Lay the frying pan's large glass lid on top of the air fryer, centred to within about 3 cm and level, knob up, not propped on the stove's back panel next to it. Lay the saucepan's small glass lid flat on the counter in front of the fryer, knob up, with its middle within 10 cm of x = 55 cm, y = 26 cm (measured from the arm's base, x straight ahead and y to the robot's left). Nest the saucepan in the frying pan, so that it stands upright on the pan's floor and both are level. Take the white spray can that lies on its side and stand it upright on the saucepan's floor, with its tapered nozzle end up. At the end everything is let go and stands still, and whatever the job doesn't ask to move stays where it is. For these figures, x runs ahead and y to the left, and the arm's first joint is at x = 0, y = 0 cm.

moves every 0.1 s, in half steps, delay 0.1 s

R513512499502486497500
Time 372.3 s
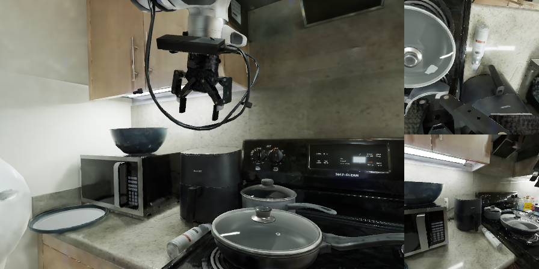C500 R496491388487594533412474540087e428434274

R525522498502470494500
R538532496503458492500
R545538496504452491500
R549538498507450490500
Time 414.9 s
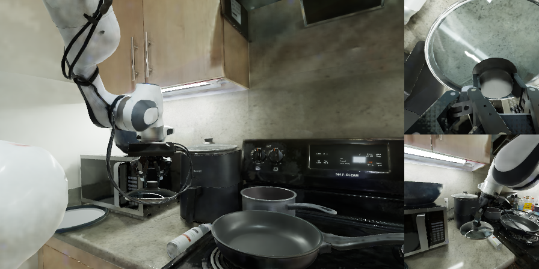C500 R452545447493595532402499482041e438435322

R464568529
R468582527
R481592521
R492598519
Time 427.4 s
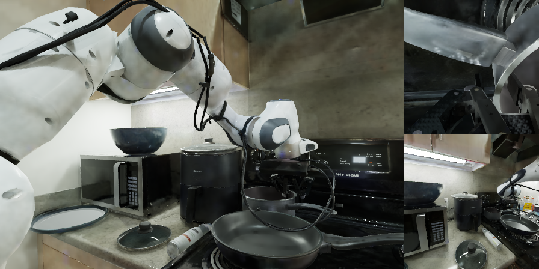C500 R576560436520595524421501561027e473465351

R511502519508498498500
R510502518508498498500
R509504515507498497500
R508504510
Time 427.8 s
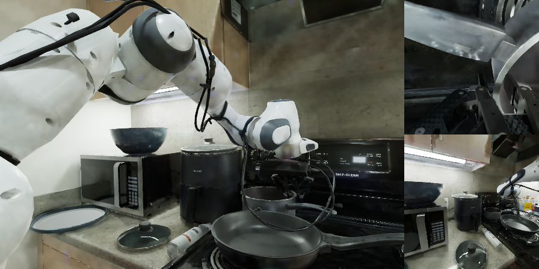C500 R577560438521594526421500562027e473466352

R504504505
hold
hold
R500498500500498500472
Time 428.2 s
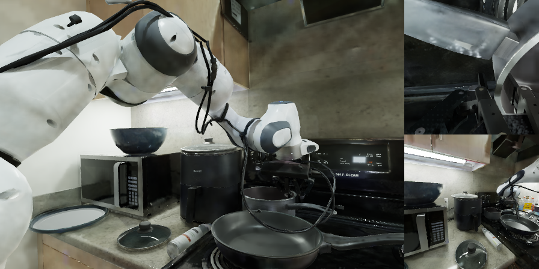C500 R577561439521594527421500561027e474467352

R498498499500500500472
R498498499500500500476
R498498499499500502486
R499500497499500502491
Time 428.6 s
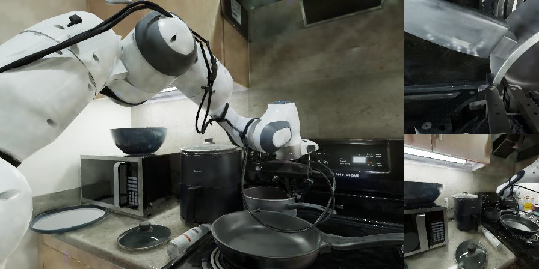C500 R577560439521594528420500561007e474467352

R498500496499500502493
R498500496499500502493
R498500496499500502493
R498500496
R498500496
R498500496
R498500496
R498478496502500504493
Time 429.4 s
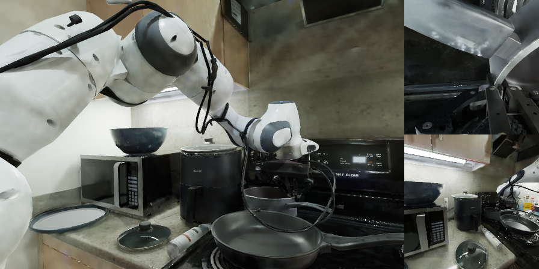C500 R577560439521594528421500561007e474467352

R497456498505500508493
R497424501506500509493
R497394505509500508493
R495366508510500507493
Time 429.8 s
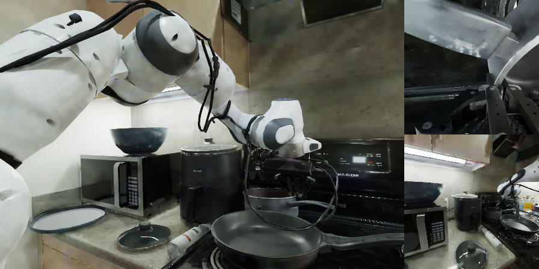C500 R578557438518595527421497561007e474465350

R491348511511500505493
R489378510508500503493
R492414509506502502492
R498440513507504497492
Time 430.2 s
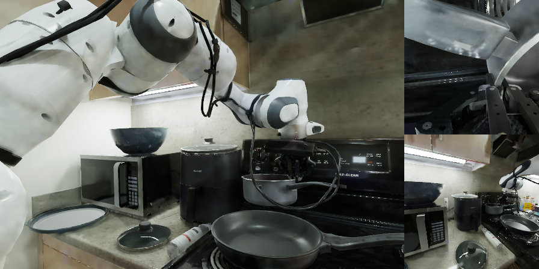C500 R577543437514595530420493559007e474462347

R500460512505504496492
R500468512504504498492
R501468510504504498492
R501468510504504498492
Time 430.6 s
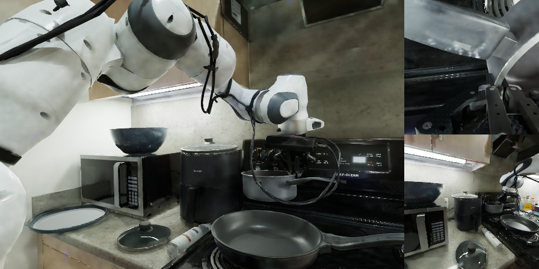C500 R577542438514594530420493559007e474461347

R501472510504504498492
R499480509
R500490507
R500498507
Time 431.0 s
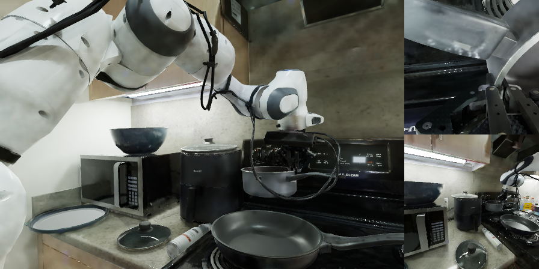C500 R577538438515594531420493560007e473460346

R500500507
R500502507
R500502507
R500502507
R500502507
R500502507
R500502507
R500502507
R500502507
R490502479501504498492
R480502451501506498492
R469502423501508498492
